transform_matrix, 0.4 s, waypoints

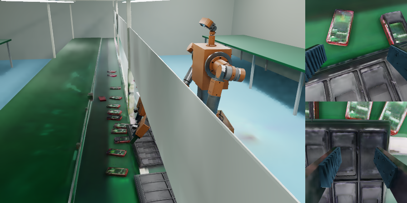R 482 -87 76, 31 0 -95, 10 -99 4, 48. L 526 190 75, 58 -11 -80, -18 -98 1, 87. Camera 563 1713 879, -10 -93 -34, -99 10 0
right matrix: 0.945 0.102 0.311 0.482 0.108 -0.994 -0.002 -0.087 0.309 0.035 -0.951 0.076; gripper: 0.048
left matrix: 0.791 -0.184 0.583 0.526 -0.144 -0.983 -0.114 0.190 0.594 0.006 -0.804 0.075; gripper: 0.087

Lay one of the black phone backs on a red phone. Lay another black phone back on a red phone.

right matrix: 0.941 0.136 0.309 0.462 0.132 -0.991 0.033 -0.062 0.311 0.010 -0.950 0.060
left matrix: 0.754 -0.225 0.618 0.511 -0.174 -0.974 -0.143 0.219 0.634 0.000 -0.773 0.079; gripper: 0.088
